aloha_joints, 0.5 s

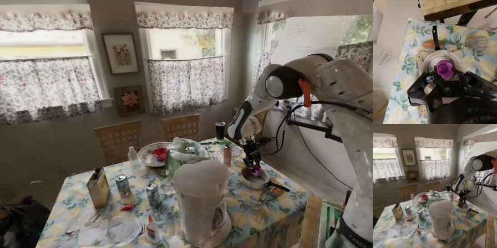R joints -12 37 -22 -114 6 125 -20, 396 -292 97, -40 10 -91, 26 97 0, 49. Camera 158 552 722, 63 -68 -36, -75 -66 -7
[-0.209, 0.641, -0.379, -1.988, 0.107, 2.188, -0.355, 0.55]

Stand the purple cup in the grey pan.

[-0.241, 0.766, -0.346, -1.921, 0.137, 2.252, -0.373, 0.10]
